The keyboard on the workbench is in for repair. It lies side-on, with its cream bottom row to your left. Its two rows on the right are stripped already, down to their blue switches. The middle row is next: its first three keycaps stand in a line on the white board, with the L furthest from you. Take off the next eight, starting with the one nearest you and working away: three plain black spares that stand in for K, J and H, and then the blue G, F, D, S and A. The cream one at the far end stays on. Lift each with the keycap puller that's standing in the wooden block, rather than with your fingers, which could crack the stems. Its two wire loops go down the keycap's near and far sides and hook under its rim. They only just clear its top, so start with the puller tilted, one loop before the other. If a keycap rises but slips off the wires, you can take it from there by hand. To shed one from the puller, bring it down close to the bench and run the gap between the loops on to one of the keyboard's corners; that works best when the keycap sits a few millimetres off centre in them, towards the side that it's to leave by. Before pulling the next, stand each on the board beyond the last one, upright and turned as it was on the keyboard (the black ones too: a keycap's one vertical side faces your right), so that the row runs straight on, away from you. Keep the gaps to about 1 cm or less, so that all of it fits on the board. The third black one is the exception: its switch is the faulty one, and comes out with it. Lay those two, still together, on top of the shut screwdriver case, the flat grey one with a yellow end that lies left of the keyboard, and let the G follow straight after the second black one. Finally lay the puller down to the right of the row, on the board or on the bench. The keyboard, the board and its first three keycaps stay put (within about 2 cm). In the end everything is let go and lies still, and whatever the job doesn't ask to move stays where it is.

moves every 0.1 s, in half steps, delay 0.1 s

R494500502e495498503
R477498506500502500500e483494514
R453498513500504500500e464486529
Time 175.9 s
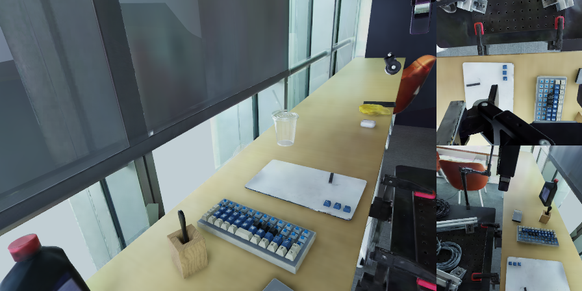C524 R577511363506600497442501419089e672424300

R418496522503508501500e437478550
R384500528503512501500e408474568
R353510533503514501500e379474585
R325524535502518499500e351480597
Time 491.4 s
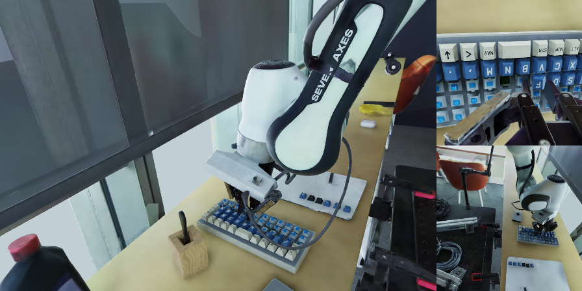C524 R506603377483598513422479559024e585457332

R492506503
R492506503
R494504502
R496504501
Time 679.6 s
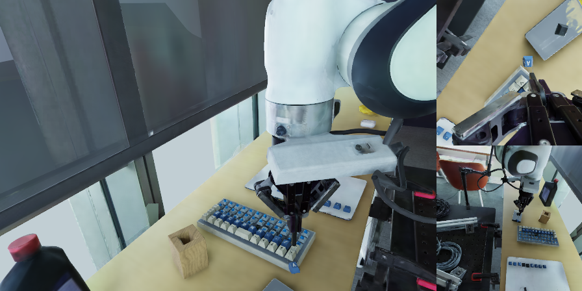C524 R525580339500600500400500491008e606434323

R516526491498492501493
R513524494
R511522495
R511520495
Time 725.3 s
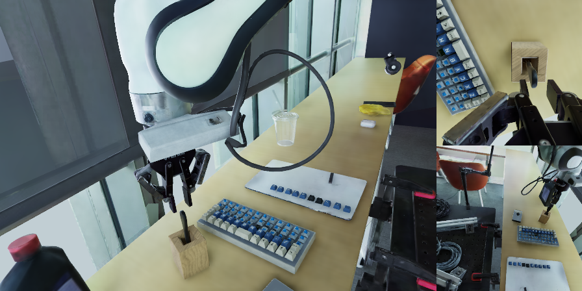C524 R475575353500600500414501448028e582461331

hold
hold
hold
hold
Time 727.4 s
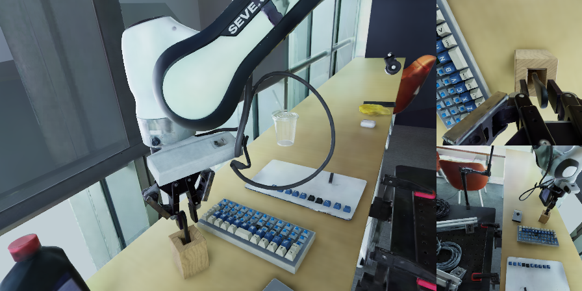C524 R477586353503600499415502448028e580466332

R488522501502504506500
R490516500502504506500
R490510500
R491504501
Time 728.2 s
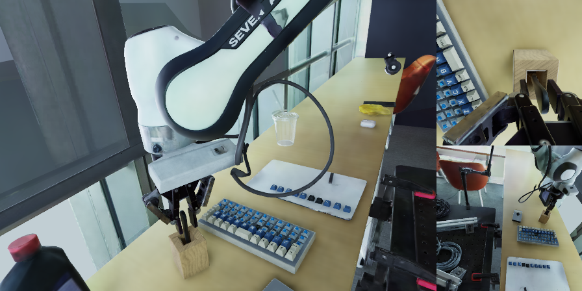C524 R476588353501600499415500448028e579467332

R497504499
hold
hold
hold
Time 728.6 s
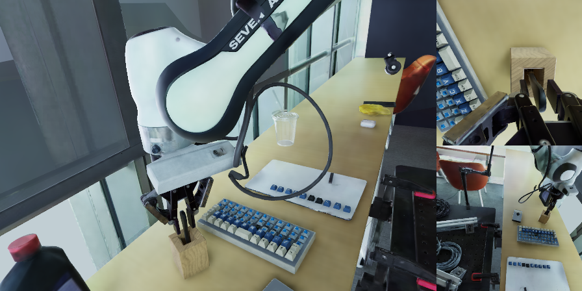C524 R475588353500600499414499449028e579467332

R503498498
R503498498
R504498499
R504498499
R504498502
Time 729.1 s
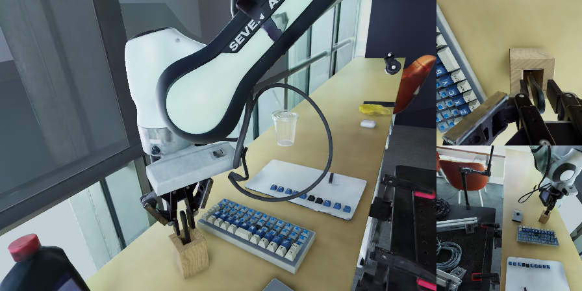C524 R475588353500600500414499449028e579468332

R504498502
R503498501
R503496501
R502496499
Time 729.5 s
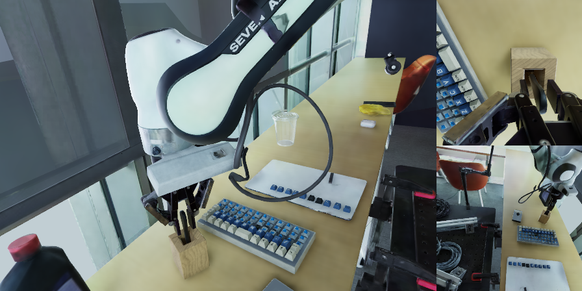C524 R475589353500600500414500449028e579468332

R502496499
R502496499
R502496499
hold
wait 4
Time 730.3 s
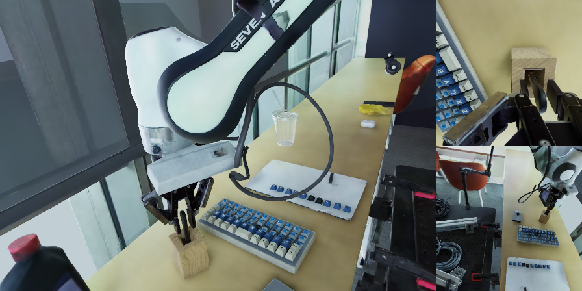C524 R476588353500600500414500449028e579467332

hold
R500500500499500498472
R500500500499500498472
R500500500499500498474
R500500500500500500484
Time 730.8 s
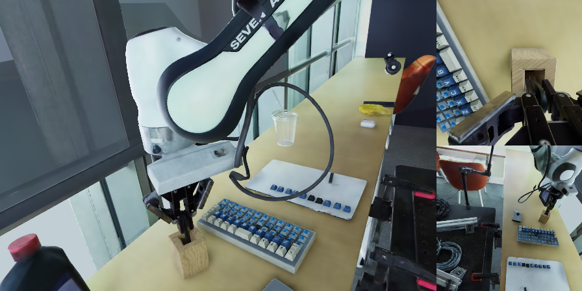C524 R476588353500600500414500449012e579467332

R500500500500498500492
R500500500500498500493
R500500500500498500493
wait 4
R502488499
R504478495
R504462495
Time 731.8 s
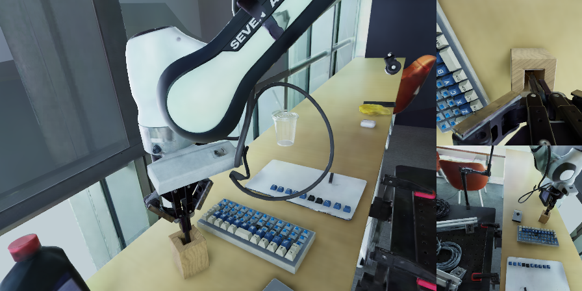C524 R475588353499600500414499449008e580467332

R508452494
R511444495
R512440497
R514430495
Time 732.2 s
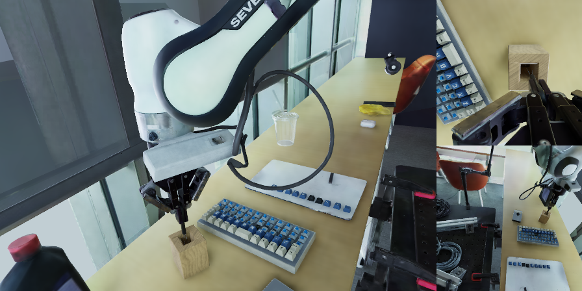C524 R475581353498600500414499449008e581464331

R513420494
R513412494
R513408494
R531428517502502499493
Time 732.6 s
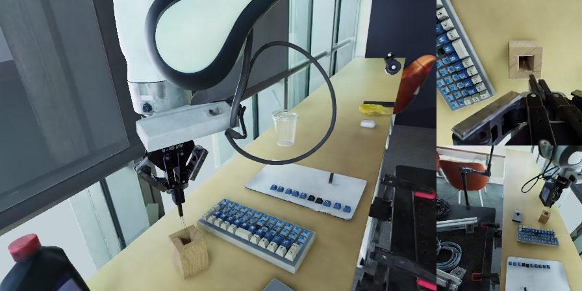C524 R475568353499600501414499449008e585457331

R549448539506502501493
R554474543506502501493
R563494556508502502493
R563506564511502505493
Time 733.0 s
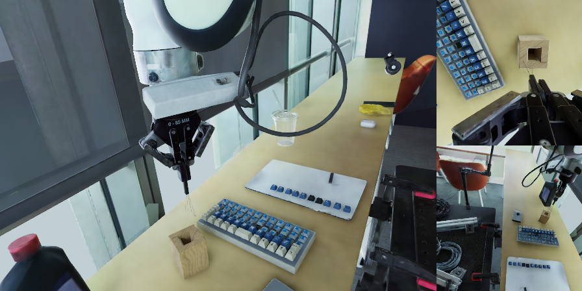C524 R479562357499600502414500450008e589452330

R567512573515502507493
R569514576516502509493
R570512578516502509493
R571510575516502509493
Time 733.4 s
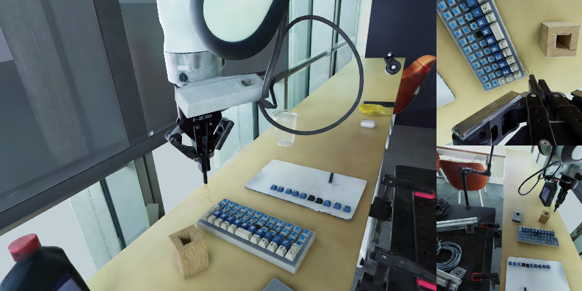C524 R489564369496600509412501452008e594446332

R570508574516500509493
R568508572516500509493
R568506572514500510493
R566506571514500510493
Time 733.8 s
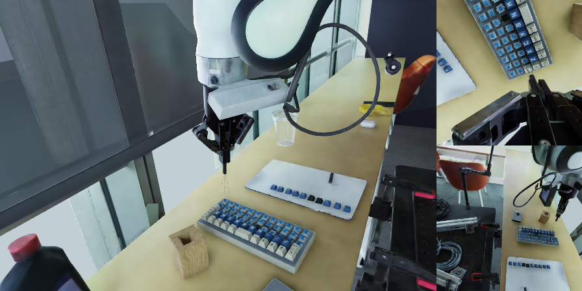C524 R498566379494599515412502453008e598443333

R564506573514500510493
R564508573516500509493
R563508571516500509493
R560508570514502510493
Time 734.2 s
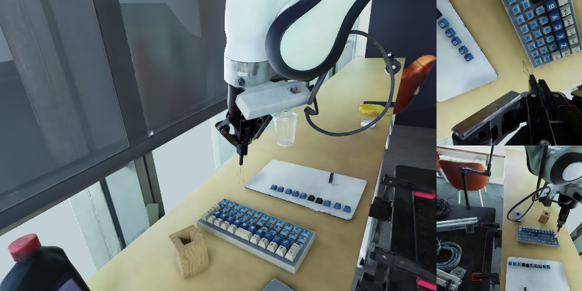C524 R510569393491597523411502455008e602440334

R559508569514502510493
R557508570515504511493
R556508571515504511493
R556510571514504510493
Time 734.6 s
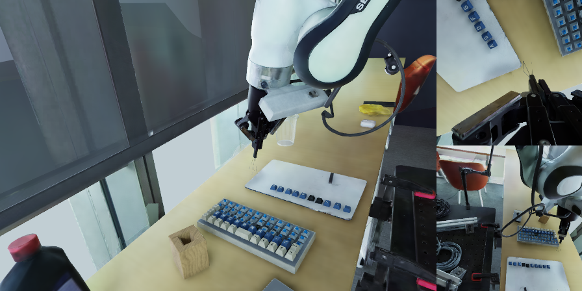C524 R518571403488595529410502456008e603439336

R555510569514502510493
R553510570514502510493
R551512572514502510493
R531510549510502508493
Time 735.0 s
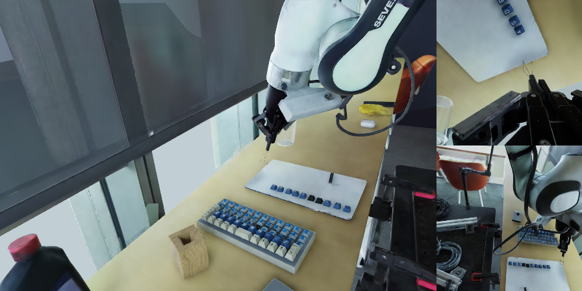C524 R529572414486592535410502457008e605439337

R527516550511502509493
R527518554511502509493
R535522566514502510493
R523520552510500508493
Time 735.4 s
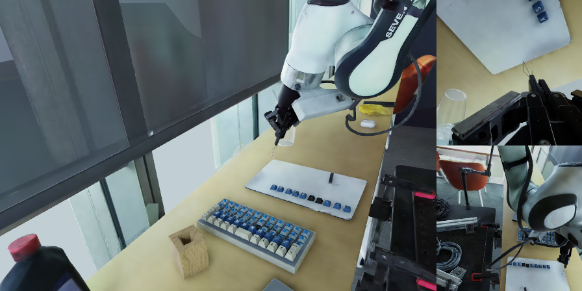C524 R536573422483590540409501459008e604439339

R523526552512500507493
R523532555512500507493
R525536558512500507493
R518550548509500506493
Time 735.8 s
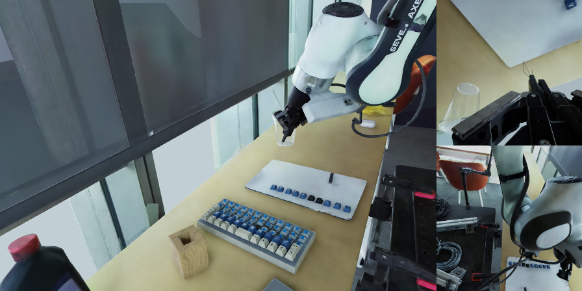C524 R543576431482588545408501461008e602442341

R506556534508498504493
R496558522505498504493
R489550520505498504493
R481542518505498504493
